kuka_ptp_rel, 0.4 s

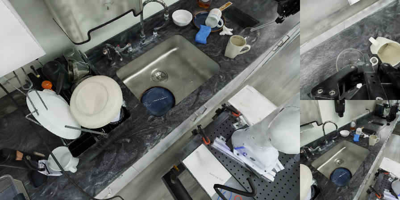R joints 4 -13 -53 -117 -8 108 -18, 314 -402 266, 1 5 -100, 48 87 5, 11. Camera 156 494 774, 36 -28 -89, -62 -79 0

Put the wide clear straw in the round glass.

PTP_REL {A1 -0.76, A2 0.58, A3 0.50, A4 0.20, A5 0.56, A6 -0.04, A7 -0.39}
GRIP(0.4)
